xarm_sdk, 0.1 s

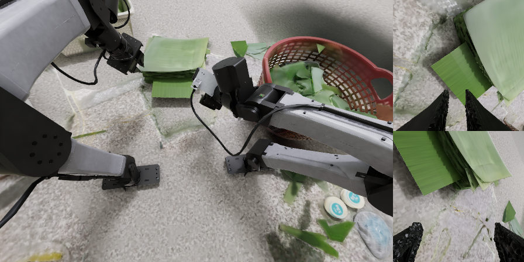R 268 -83 169, 78 20 -59, 59 -53 61, 77. L 344 159 201, 37 -16 -92, 72 -57 39, 21. Camera -64 24 561, 38 -9 -92, -12 -99 5
right.set_servo_cartesian([267.6, -83.4, 168.7, 133.9, -31.8, 77.1])
right.set_gripper_position(699)
left.set_servo_cartesian([344.1, 159.4, 201.1, 156.9, -5.5, 53.7])
left.set_gripper_position(187)

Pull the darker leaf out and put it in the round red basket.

right.set_servo_cartesian([283.7, -49.8, 156.8, 119.4, -29.2, 93.7])
right.set_gripper_position(678)
left.set_servo_cartesian([364.7, 133.6, 174.8, 153.5, 1.7, 65.7])
left.set_gripper_position(120)
